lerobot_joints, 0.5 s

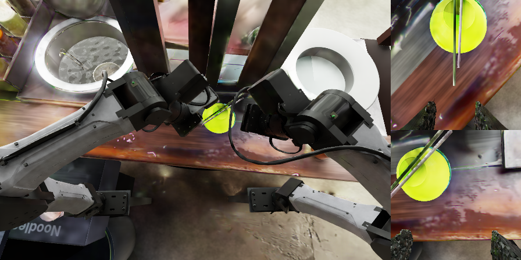R joints 39 68 73 -77 12 50, 203 -187 227, 37 3 -93, -20 -97 -12, 68. L joints -55 94 91 -62 0 -1, 223 -8 215, 24 -34 -91, -82 -57 0, 35. Camera 7 -2 730, 33 -3 -94, -2 -100 2
{"right_j1.pos": 39.4, "right_j2.pos": 67.9, "right_j3.pos": 73.2, "right_j4.pos": -76.7, "right_j5.pos": 12.3, "right_j6.pos": 50.0, "right_grip.pos": 72, "left_j1.pos": -55.2, "left_j2.pos": 94.1, "left_j3.pos": 90.7, "left_j4.pos": -62.1, "left_j5.pos": -0.2, "left_j6.pos": -0.5, "left_grip.pos": 37}

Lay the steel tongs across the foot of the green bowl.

{"right_j1.pos": 39.4, "right_j2.pos": 67.9, "right_j3.pos": 73.2, "right_j4.pos": -76.7, "right_j5.pos": 12.3, "right_j6.pos": 50.0, "right_grip.pos": 73, "left_j1.pos": -55.2, "left_j2.pos": 93.5, "left_j3.pos": 90.6, "left_j4.pos": -63.2, "left_j5.pos": -0.2, "left_j6.pos": -0.5, "left_grip.pos": 39}
